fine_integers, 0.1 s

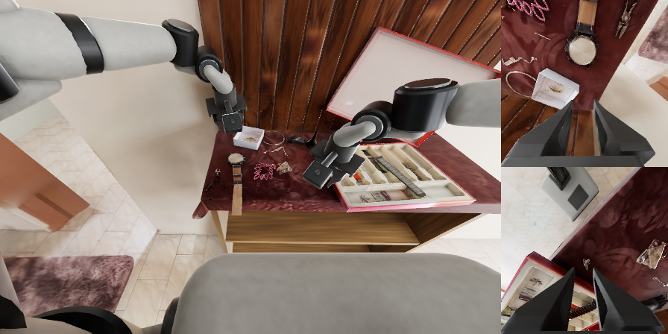R 352 -140 31, 1 0 -100, 72 70 1, 29. L 516 121 81, 14 0 -99, -26 97 -3, 34. Base. Camera 65 58 374, 70 -1 -72, 0 -100 1
35158,-13997,3121,12203,28891,69,2852,51559,12148,8080,-3946,29726,-242,3424,0,0,0

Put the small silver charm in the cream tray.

35101,-13579,2443,12088,28960,57,2876,51472,12114,8102,-3931,29743,-275,3388,0,0,-5
